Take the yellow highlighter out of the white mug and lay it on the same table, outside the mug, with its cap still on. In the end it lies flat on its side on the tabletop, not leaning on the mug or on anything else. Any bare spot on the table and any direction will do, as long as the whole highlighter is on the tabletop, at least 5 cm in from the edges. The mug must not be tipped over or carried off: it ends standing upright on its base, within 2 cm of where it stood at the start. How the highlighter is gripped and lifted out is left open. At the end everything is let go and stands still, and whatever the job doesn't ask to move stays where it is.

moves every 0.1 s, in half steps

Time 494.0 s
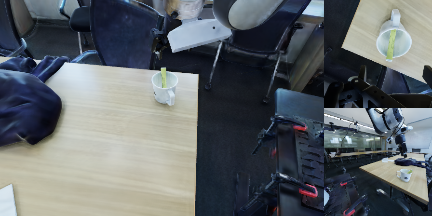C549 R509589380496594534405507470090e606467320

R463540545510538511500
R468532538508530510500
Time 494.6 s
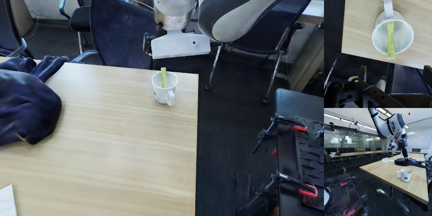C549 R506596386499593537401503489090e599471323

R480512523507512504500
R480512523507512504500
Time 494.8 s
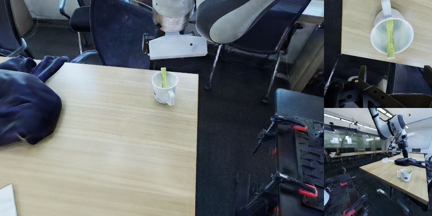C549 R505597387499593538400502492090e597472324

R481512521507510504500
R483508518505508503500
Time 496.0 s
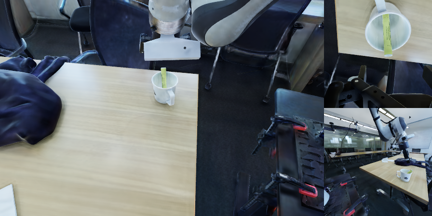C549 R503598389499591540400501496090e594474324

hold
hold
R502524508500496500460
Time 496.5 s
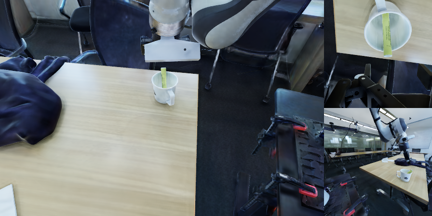C549 R503601391498591541400500495071e593475325

R505556518498494499464
R503552517498492499475
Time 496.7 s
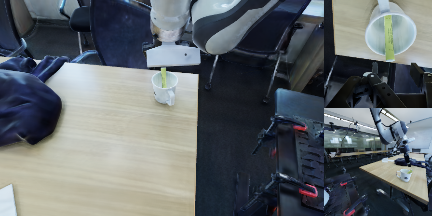C549 R503605392498591541400501493051e591477326

R501546517500492500484
R499536516500492500494
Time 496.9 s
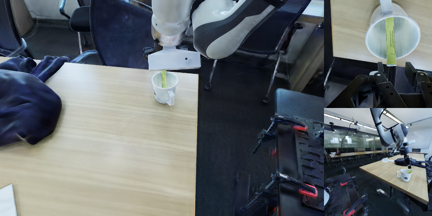C549 R503609392497591541400501491040e589478327

R498530518
R497524515
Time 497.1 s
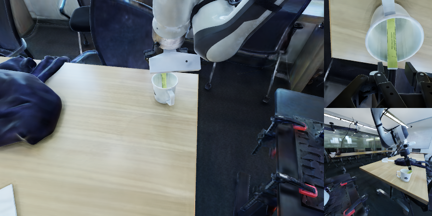C549 R503611393497591541400501490040e588479328

R497522515
R497520515
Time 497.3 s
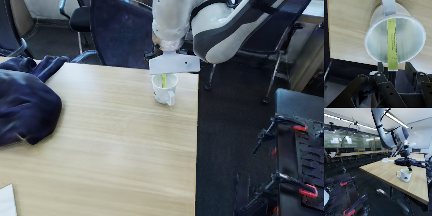C549 R503613394497591541401501490040e587480328

R498518513
R498518513
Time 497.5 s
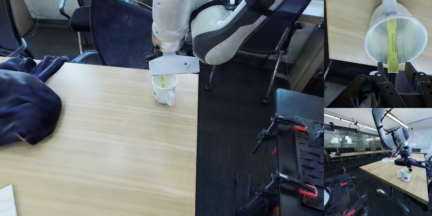C549 R503614394497591541401501490040e586481328

R498518513
R500512512
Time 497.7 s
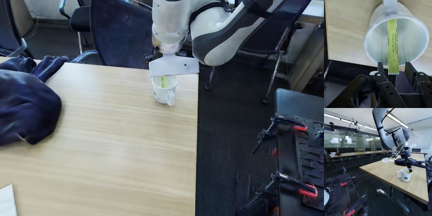C549 R503615395497591541401501489040e585482329

R501508510
R500502507
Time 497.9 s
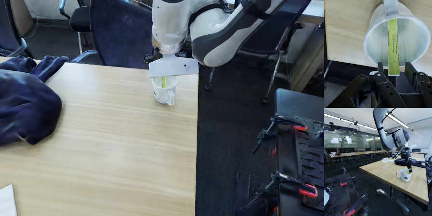C549 R503616395497591541401501489040e585482329

R501500506
R501500506
R501500506
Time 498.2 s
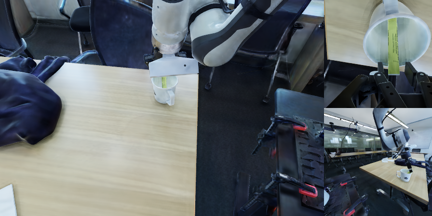C549 R503616396497591541401501489040e585482329

R502500504
hold
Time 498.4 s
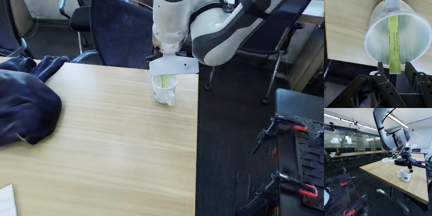C549 R503616396497591541401501490040e585482329

hold
R498502496
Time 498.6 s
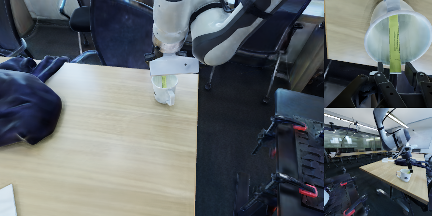C549 R503616396496591541401501490040e585482330

R498500496
hold
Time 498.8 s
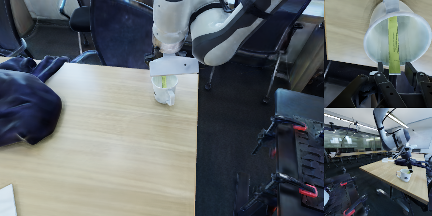C549 R503616396496591540401501489040e585482330

hold
hold
hold
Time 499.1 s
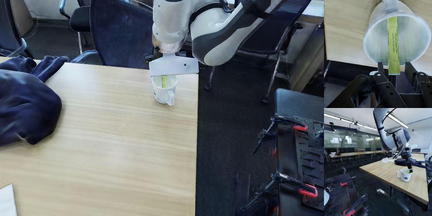C549 R503616396496591540401500489040e585482330

R502500501500500500460
R502500501500500500460
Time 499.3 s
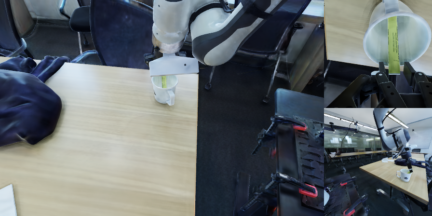C549 R503616396496591540401500489031e585482330

R502500501500500500464
R501500498500500500474
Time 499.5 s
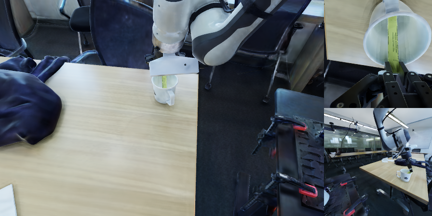C549 R503616396496591540401500490018e585482330

R501500498500500500483
R501500498500500500483
R501500498500500500483
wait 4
R501482506
R498462513498500499490
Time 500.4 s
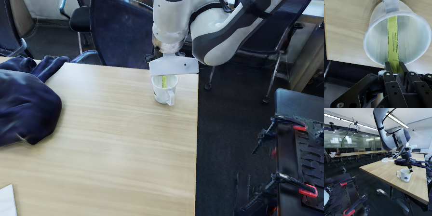C549 R503616396496591540401500489018e585482330

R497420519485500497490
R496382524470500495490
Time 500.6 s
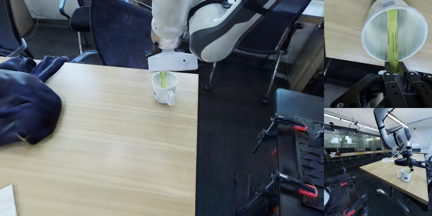C549 R502614397496592539401500489018e586482330

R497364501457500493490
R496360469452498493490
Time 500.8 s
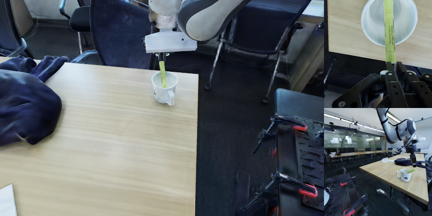C549 R501602400497596528400500491010e591479332

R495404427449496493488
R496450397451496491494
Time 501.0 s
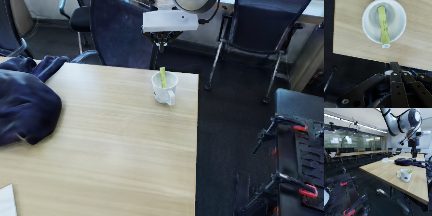C549 R500594396498598517400500491001e595476332

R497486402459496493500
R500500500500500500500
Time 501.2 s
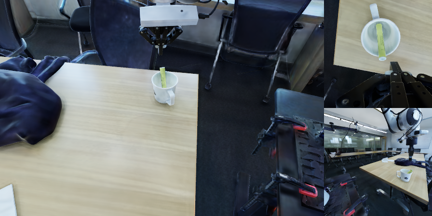C549 R500593390499600510401500490001e596476332

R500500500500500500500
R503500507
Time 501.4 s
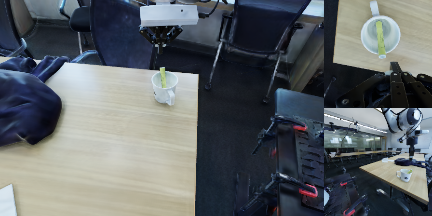C549 R500593391499599511401500490001e596476332

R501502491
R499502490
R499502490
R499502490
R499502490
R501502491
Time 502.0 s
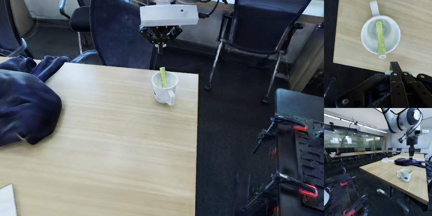C549 R499593391499599511401500490001e596476332

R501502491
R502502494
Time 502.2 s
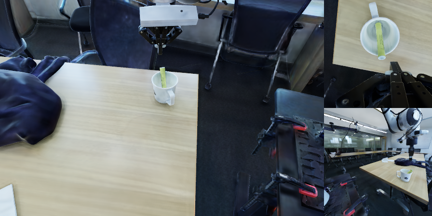C549 R499593390498599510401499490001e596476332

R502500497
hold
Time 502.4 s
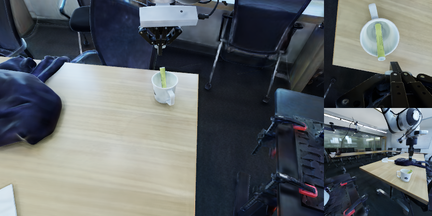C549 R499593390499599510400500490001e595476332

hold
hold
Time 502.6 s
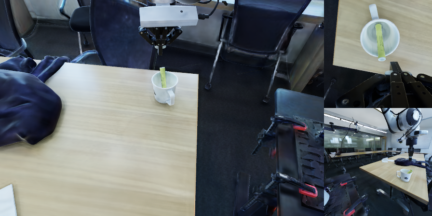C549 R499593390499600510400500490001e595476332

hold
hold
hold
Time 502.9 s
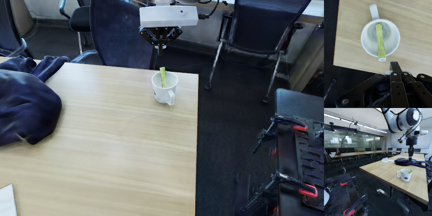C549 R500593390499600510400500490001e595476332

R506524506512496500540
R511548509524494504540
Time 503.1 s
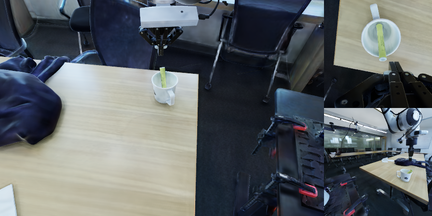C549 R500594390499599511401500490009e595476332

R511568512536490504536
R511580512542488506527
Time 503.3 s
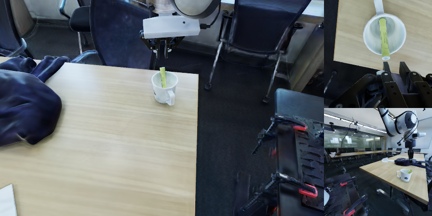C549 R501599392499598520401502488028e594476331

R507580512541488507518
R502570511535490509508
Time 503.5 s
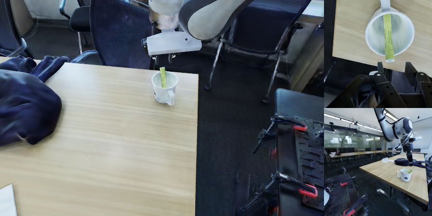C549 R502603393498596528401503486041e592477330

R499556509528490509500
R496540507519492508500
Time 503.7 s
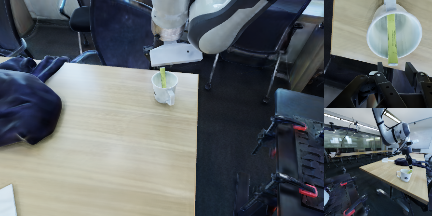C549 R503609394497593536401503484041e590479329

R492532504512494508500
R492526504507494507500
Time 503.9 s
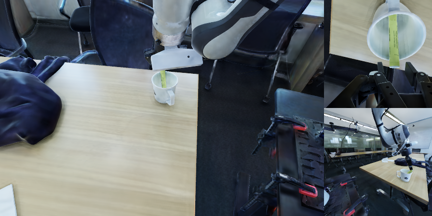C549 R503611395496592539401503484041e588479328

R491524503506494506500
R491526503504496505500
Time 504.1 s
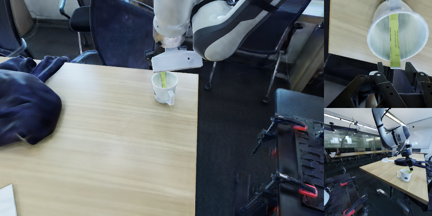C549 R503612395496592540401503483041e587480328

R490526501502496504500
R489526502501496506500
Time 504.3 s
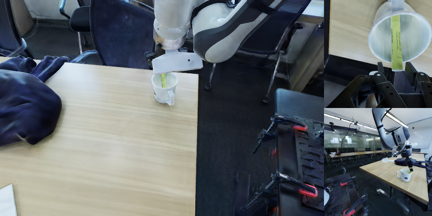C549 R504613395496592540401503484041e587481329

R485524505501496506500
R485518505501496506500
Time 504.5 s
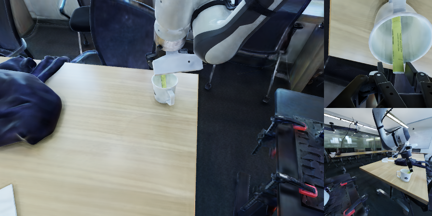C549 R504614396496592540401503484041e586481329

R483514503501496506500
R483510501503494507500
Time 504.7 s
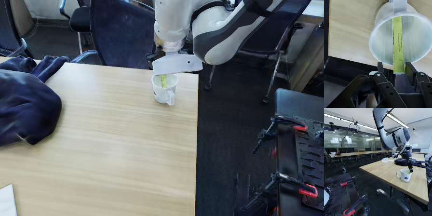C549 R504615396496592540401503484041e586482329

R483508501503494507500
R484508499501496506500
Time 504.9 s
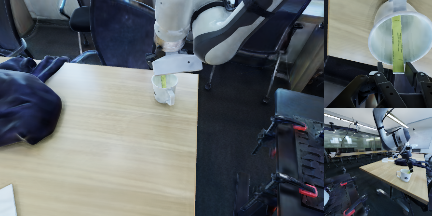C549 R504615396496591540401503483041e586482329

R485508497501496506500
R488508497
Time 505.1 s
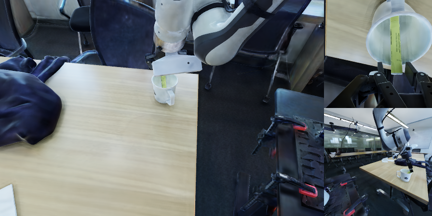C549 R503615396494591540402502482041e585482329

R491506499
R494504501
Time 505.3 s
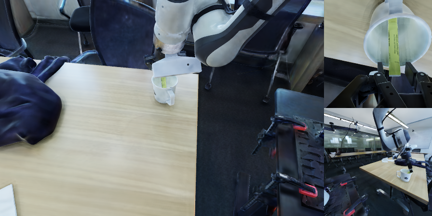C549 R502616396493591540402501482041e585482329

R498500503
hold
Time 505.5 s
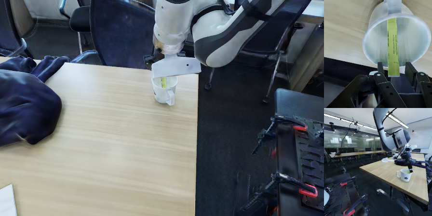C549 R502616396493591540402501481041e585483330

hold
hold
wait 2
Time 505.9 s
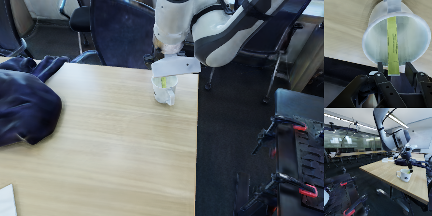C549 R502616396493591541402501482041e585483330

R503498499500500500460
R503500499500500500460
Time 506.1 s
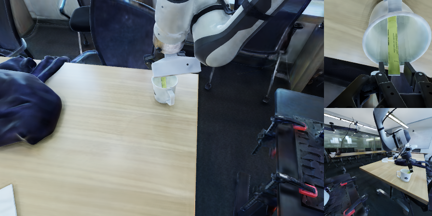C549 R502616396493591541402501482037e585483330

R501500498500500500464
R501500498500500500474
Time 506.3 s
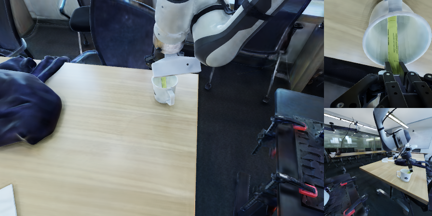C549 R502616396493591541402501481018e585483330

R501500498500500500483
R501500498500500500483
R501500498500500500483
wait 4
R502490501
R499480504
R498456511494500498490
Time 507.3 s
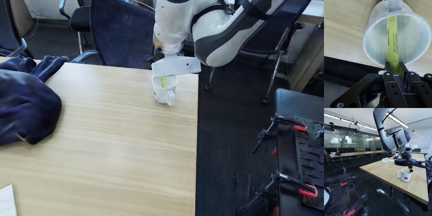C549 R502616396493591541402501481018e585483330

R495434518489500498490
R495400516476500494490
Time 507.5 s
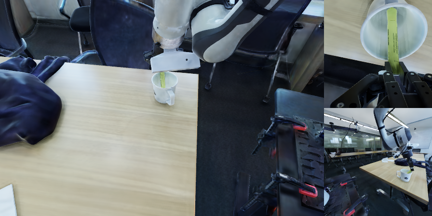C549 R501612398492592539402499482018e587481331

R495374511466498490490
R492376468456496488490
